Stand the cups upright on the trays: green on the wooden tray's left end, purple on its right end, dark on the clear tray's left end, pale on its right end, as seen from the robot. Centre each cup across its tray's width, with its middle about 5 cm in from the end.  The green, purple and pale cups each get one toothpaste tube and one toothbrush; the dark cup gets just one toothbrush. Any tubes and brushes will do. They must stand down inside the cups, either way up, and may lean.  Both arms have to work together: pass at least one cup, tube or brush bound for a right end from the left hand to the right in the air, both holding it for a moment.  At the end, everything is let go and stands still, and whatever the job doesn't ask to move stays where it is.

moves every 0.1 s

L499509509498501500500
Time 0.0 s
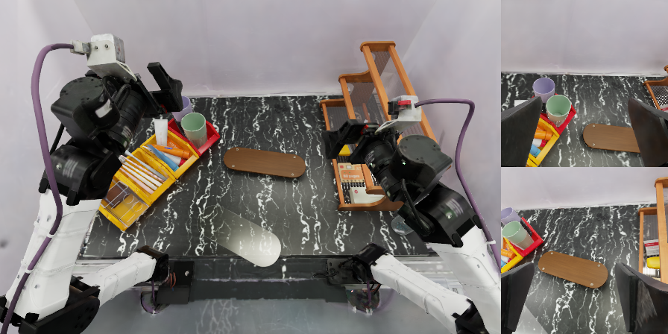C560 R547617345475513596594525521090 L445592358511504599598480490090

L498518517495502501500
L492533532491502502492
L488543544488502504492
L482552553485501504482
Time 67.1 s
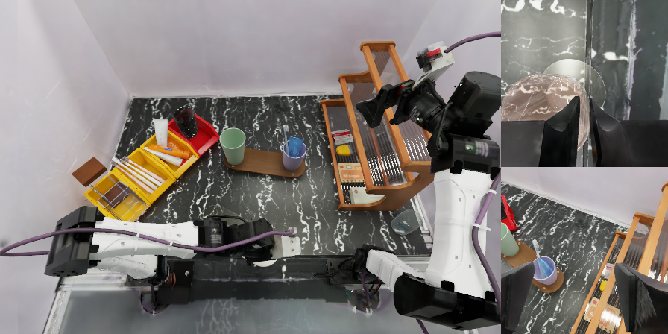C560 R567610365456518588590500545090 L507690291564576510506507400006

L502526497497500503495
L503515498
L502512498
L501512498
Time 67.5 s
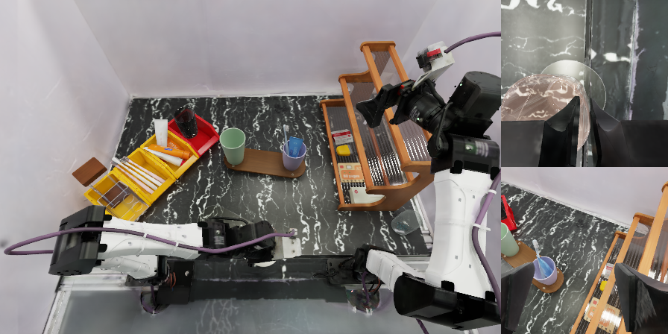C560 R567610365456518588590500545090 L508692291565576510507507400006

L500512497498500503495
L499512497498500503529
L499512497498500503529
L498511498498500503525
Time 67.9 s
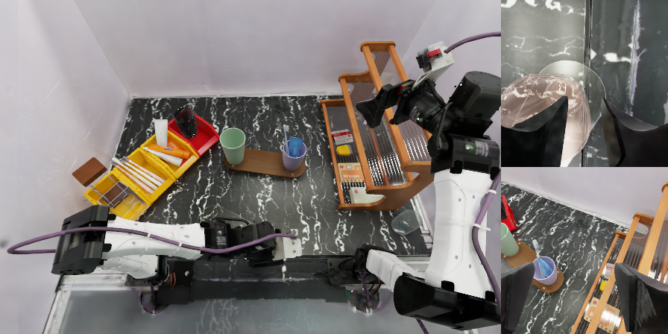C560 R567610365456518588590500545090 L508694291563577509507507400033

L499506498
hold
L501498499
hold
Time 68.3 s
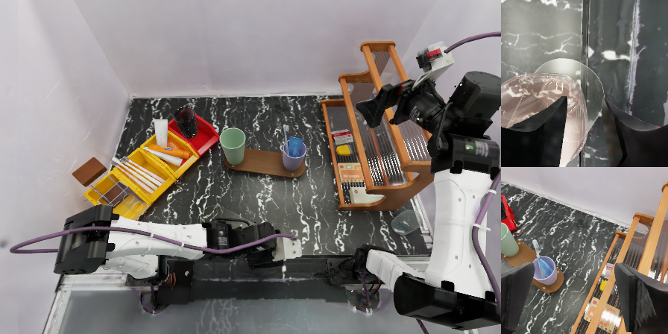C560 R567610365456518588590500545090 L508695291563578508506506400034

L494488501500500501500
L488477501500500502500
L476461503500501504500
L469445506501502504500
L459441519501505507500
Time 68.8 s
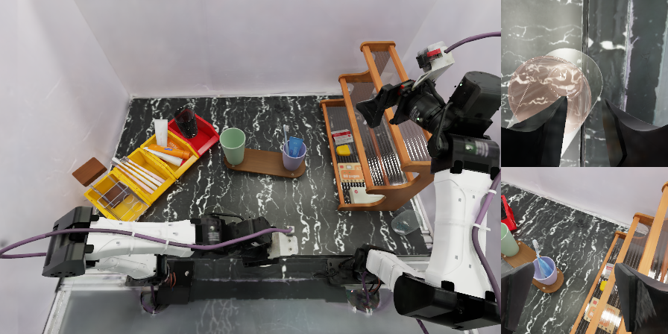C560 R567610365456518588590501545090 L504685291562578508506505400034

L449450531501508511500
L439469544501509518500
L434483549500511522500
L432489551499512523500
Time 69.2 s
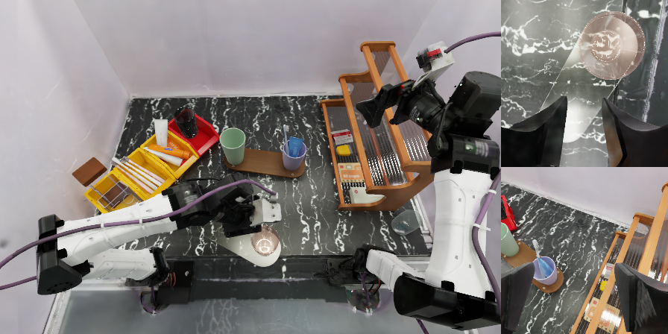C560 R567610365456518588590501545090 L489673309554584510507507400034

L433492552498513522500
L433495553498513522500
L433496553498514522500
L434496552498514522505
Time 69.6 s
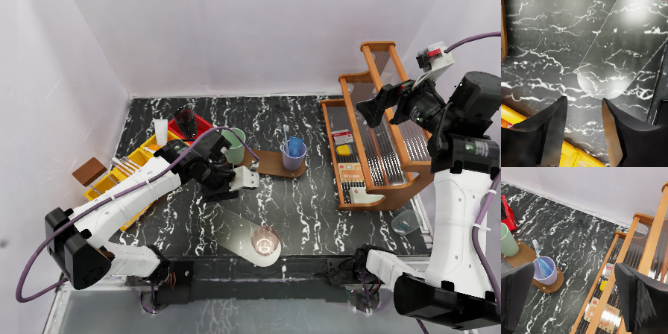C560 R567610365456518588590501545090 L470672331536593508504508400034

L435496552497514521505
L434496552497513521506
L433495553497512522500
L433495552496511522500
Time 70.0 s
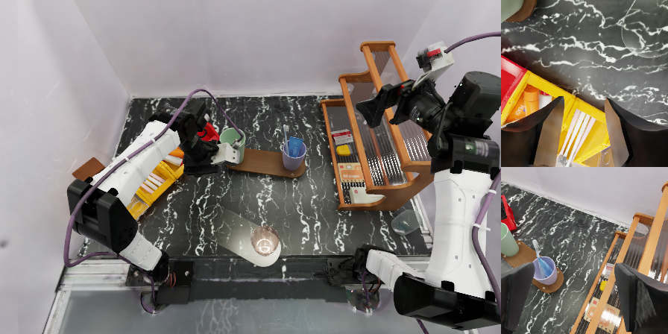C560 R567610365456518588590501545090 L452672352521598507498507400040

L433495552495511522500
L434496551495510522500
L434497550495509521500
L441500546495508519500
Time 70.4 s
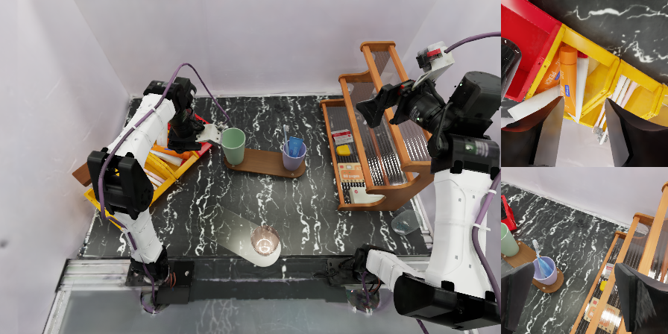C560 R567610365456518588590501545090 L435673373504600507493507401040

L446503543496507517500
L460514527495506514500
L471524514494505510500
L484523499493504507500
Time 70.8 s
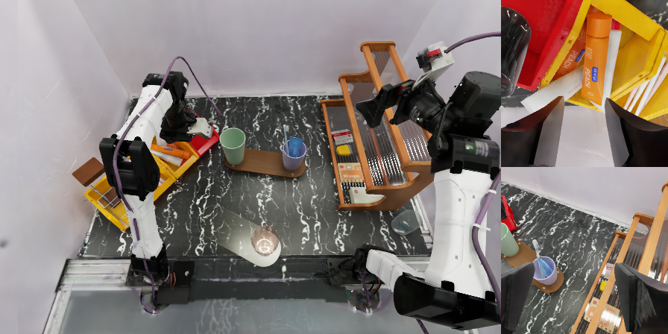C560 R567610365456518588590501545090 L424679384494600505490505401040

L492520494494504504500
L494514492494503503500
L494507492495502503500
L494502493496502503500
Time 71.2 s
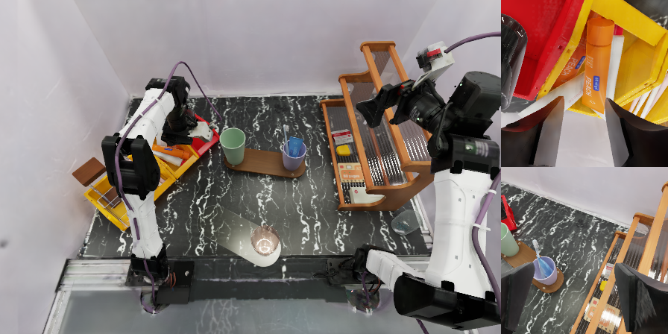C560 R567610365456518588590501545090 L424683385493600505488504401040

L494502492495502503500
L494502491495502503500
L494502490495502503500
L494502491495501502500
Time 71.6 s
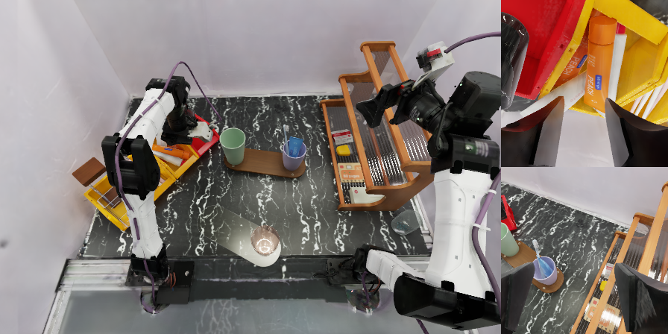C560 R567610365456518588590501545090 L424683385492600505487504401040

L495501491495501502500
L496500493496500501500
L497500495
L498499498
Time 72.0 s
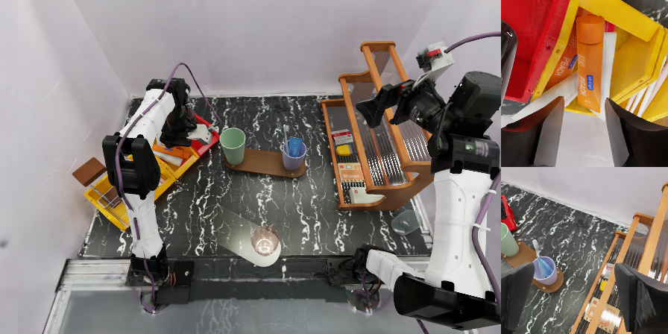C560 R567610365456518588590501545090 L423683383491600500487499401040

hold
L500498501
L501498502
L501498502
L501498502
L501498502
L501498502
L501498502
L501499502
L501499502
hold
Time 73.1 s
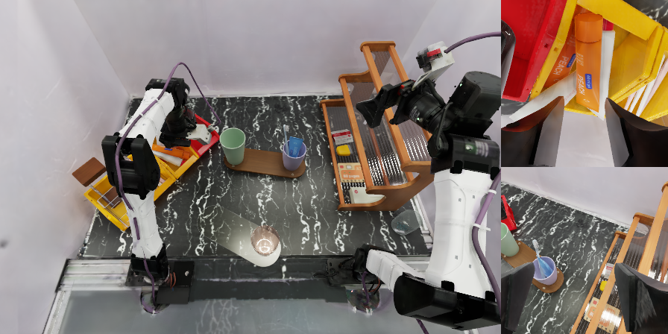C560 R567610365456518588590501545090 L422683382491600500487499401040

hold
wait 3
L504505502502501497500
L507511503503502494500
L506520500503502493500
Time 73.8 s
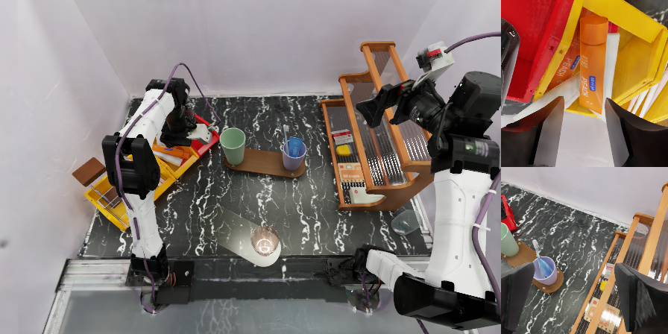C560 R567610365456518588590501545090 L423685383492600501487500401040

L505526496502502494500
L502522496502501495500
L502515500503501496500
L500507502504501498500
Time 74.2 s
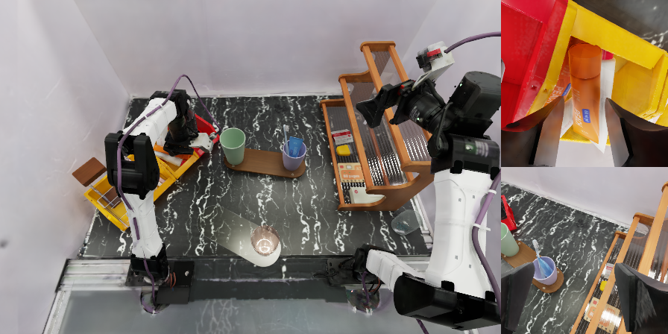C560 R567610365456518588590501545090 L423695381495600498487498401040

L498506500503501500500
L498503498
L498500498
L499497498
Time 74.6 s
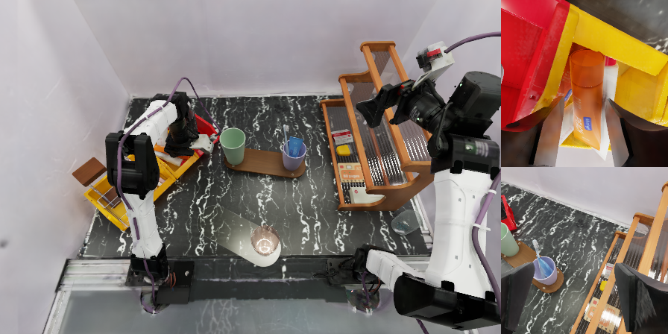C560 R567610365456518588590501545090 L423697382495600499487498401040

L499496498
L499497498
L499496498
L499496499
L500494500
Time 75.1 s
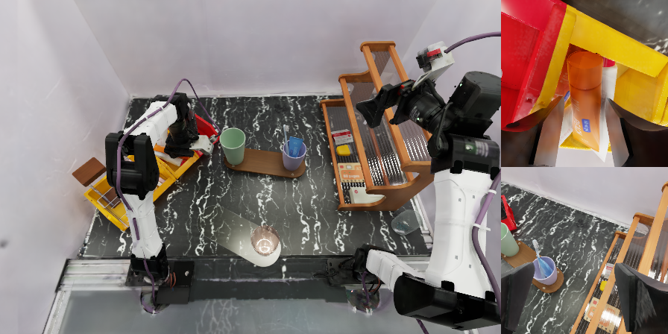C560 R567610365456518588590501545090 L423697381495600500486499401040

L500494500
L499496499
hold
L499501498
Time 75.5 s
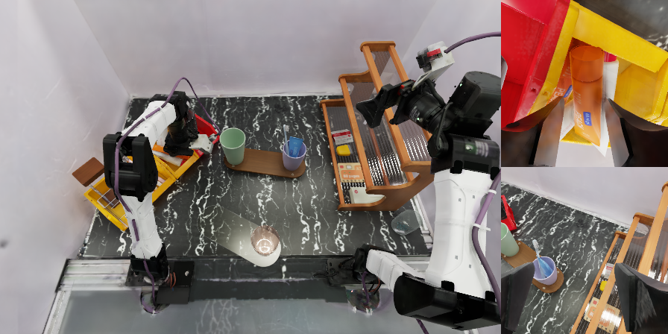C560 R567610365456518588590501545090 L423695382495600501486501401040

L499502498
L500502499
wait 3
L500501499499500500460
L500501499499500500460
L500501500500500500473
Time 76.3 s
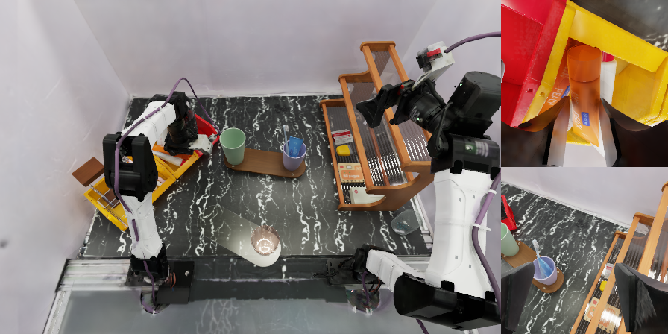C560 R567610365456518588590501545090 L423695381495600501485500401028

L500501500500500500473
L500501500500500500473
L503492498499500497490
L506483496498500494490
L512470495499500493490
L518459494500499493490
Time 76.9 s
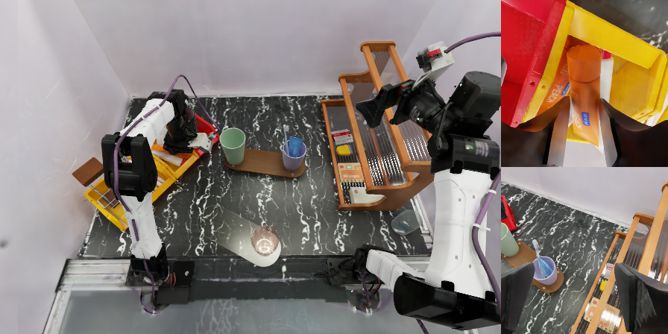C560 R567610365456518588590501545090 L424692381498600500486500401028

L525452494505501484490
L531447491510502474490
L542441472508500468490
L551438455504498466490
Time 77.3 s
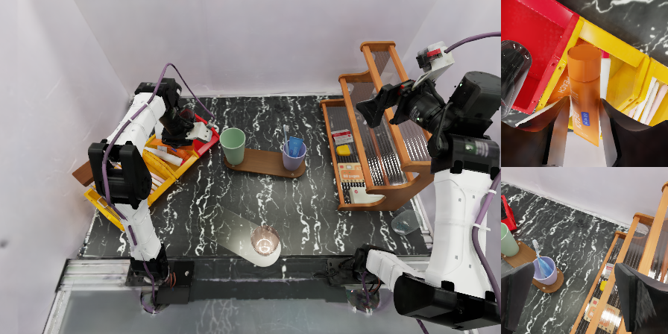C560 R567610365456518588590501545090 L431678378518598508487511401028

L558445444499498466490
L564454440495498466490
L568464442495498466490
L574468444496498466490
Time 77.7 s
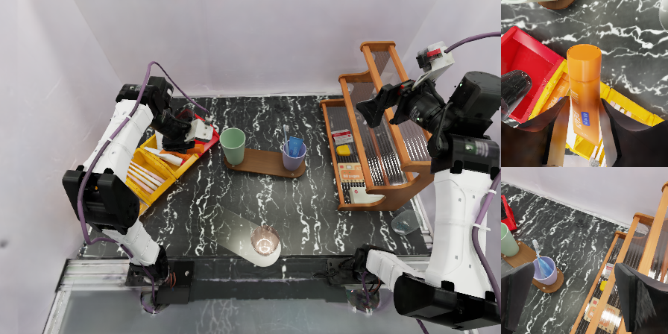C560 R567610365456518588590501545090 L445664361544589509493514401028

L575471444496498465490
L575470448498497465490
L575470450498496464490
L576471451498496464490
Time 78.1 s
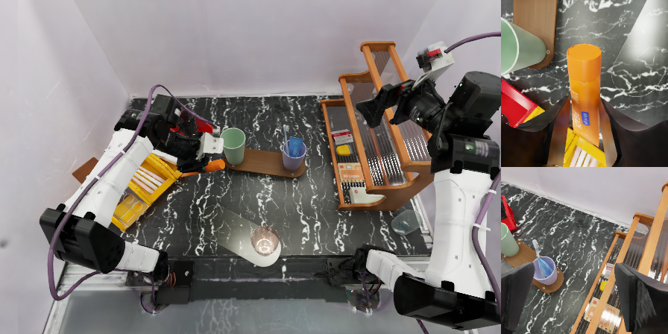C560 R567610365456518588590501545090 L464659342566575508499512401028

L576469451498496463490
L575466452498496463490
L574463454498495462490
L573460457498495462490
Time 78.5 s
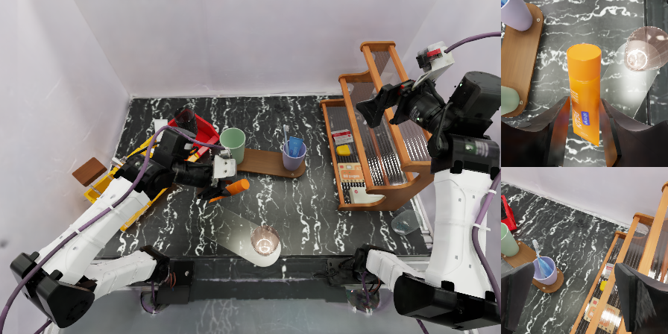C560 R567610365456518588590501545090 L483656323584554508504509400028

L571458457498495462490
L568455458498494463490
L563456461497494465490
L557457464497495466490
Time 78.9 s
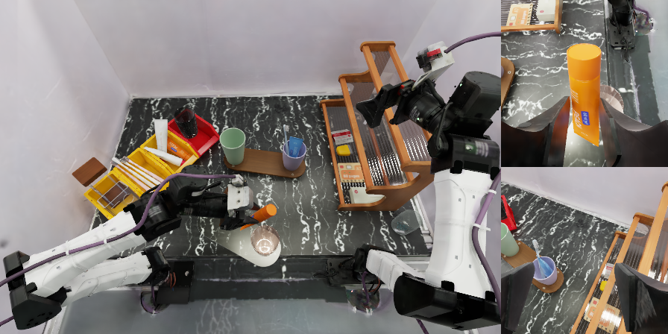C560 R567610365456518588590501545090 L501652304595532504502504400027

L545474477498494473490
L535491486498495478490
L523497498500495484490
L516497504501495487490
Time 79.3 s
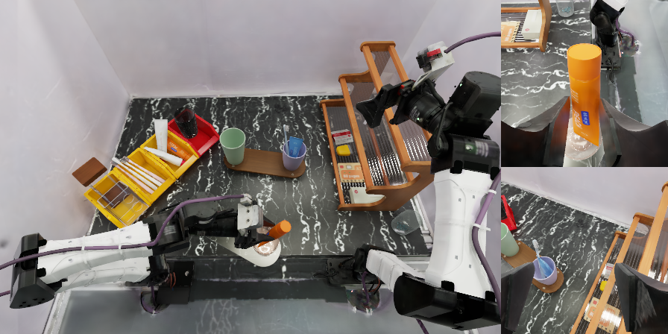C560 R567610365456518588590501545090 L509658297597523504504500400027

L512485506502497488490
L511478504503498488490
L511477502502499489490
L510479501502499491490
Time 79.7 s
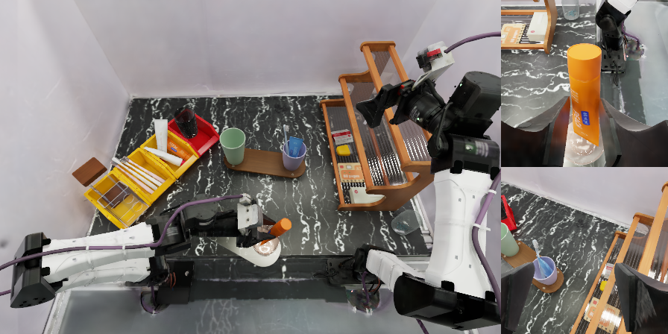C560 R567610365456518588590501545090 L509657298598520506506501400027

L509481501502500491490
L509482501502500492490
L508483500502500492490
L506485500501500493490
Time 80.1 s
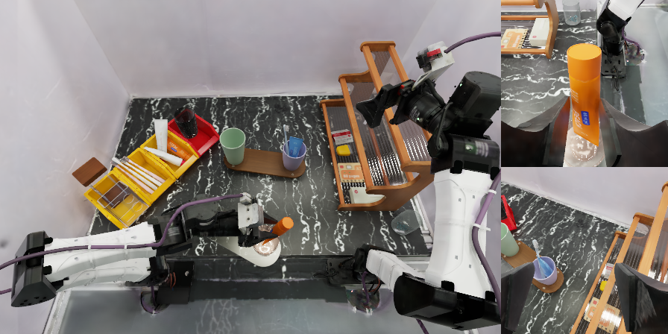C560 R567610365456518588590501545090 L511656298598516507507501400027

L504487500501500495490
L502491501501500496490
L501495501
L501497501
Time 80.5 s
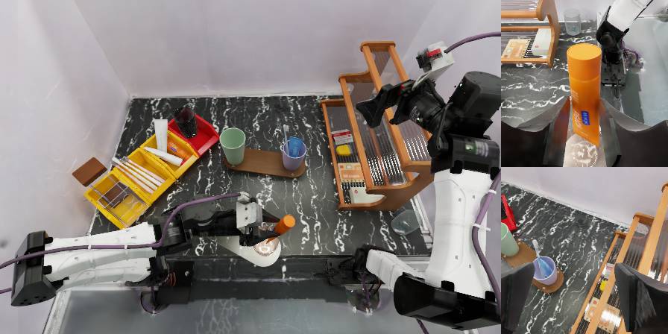C560 R567610365456518588590501545090 L512653298599512507507502400027

hold
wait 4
L499505500500503499490
L499509499500506497490
L497523500500509496490
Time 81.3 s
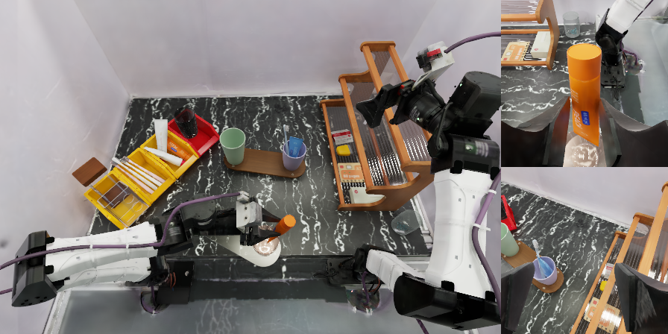C560 R567610365456518588590501545090 L512654298599510505505502400027

L496537502500511496490
L496548501500509498490
L497548500501507497490
L498541496502505496490
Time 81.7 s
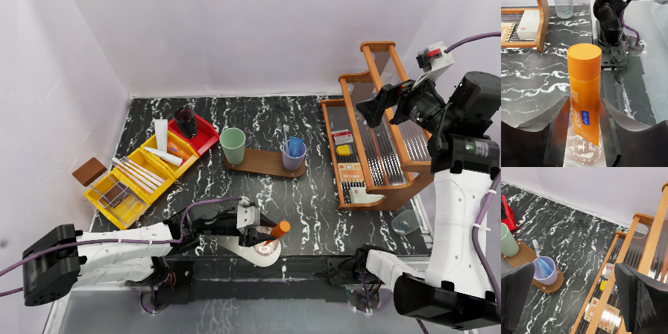C560 R567610365456518588590501545090 L510672300599514499500498400027

L499536496502503496490
L499525496502502497490
L499518496501501497490
L499506497502501497490
